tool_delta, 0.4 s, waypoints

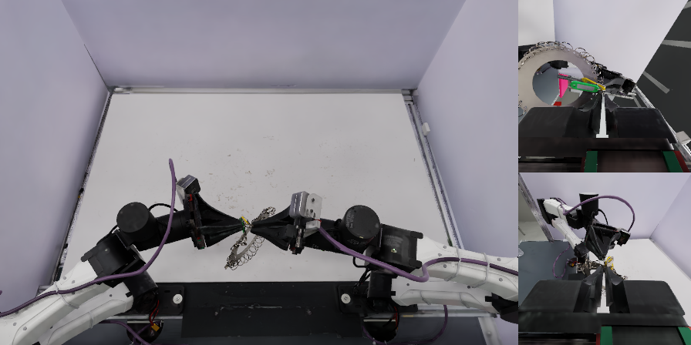R -2 619 249, -98 -1 19, 19 -10 98, 2. L -46 617 258, 96 -2 29, -11 -94 31, 4. Camera 946, 0 86 52, 100 0 0

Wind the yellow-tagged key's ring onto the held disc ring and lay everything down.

R498497501501499500498 L503500501500501500510
